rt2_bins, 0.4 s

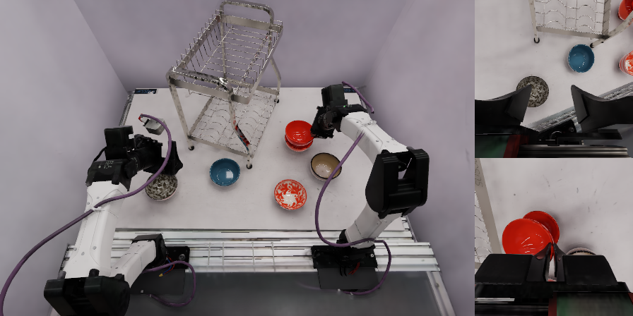R 421 -254 115, 54 -3 -84, -32 -93 -17, 5. L 263 261 196, 66 -34 -67, -32 -93 16, 85. Camera -123 24 856, 51 2 -86, 0 -100 -3

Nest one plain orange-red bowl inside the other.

0 127 128 127 128 128 128 255 128 128 128 128 128 128 0
